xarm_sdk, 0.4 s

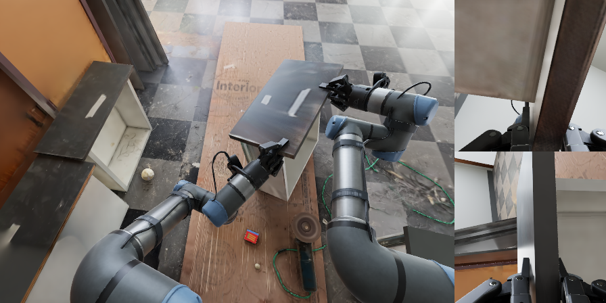R 894 -354 487, 63 65 -43, -21 -40 -89, 26. L 646 -212 479, 77 -64 9, 21 39 90, 24. Camera 256 -72 1091, 49 5 -87, 11 -99 0
right.set_servo_cartesian([893.9, -353.6, 487.2, -115.8, -6.6, -41.1])
right.set_gripper_position(255)
left.set_servo_cartesian([646.0, -211.7, 478.8, 84.3, 25.6, 47.8])
left.set_gripper_position(236)

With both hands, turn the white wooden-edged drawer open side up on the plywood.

right.set_servo_cartesian([894.9, -352.7, 487.9, -115.7, -6.8, -41.3])
right.set_gripper_position(2)
left.set_servo_cartesian([648.0, -207.6, 479.3, 84.2, 25.2, 46.6])
left.set_gripper_position(0)
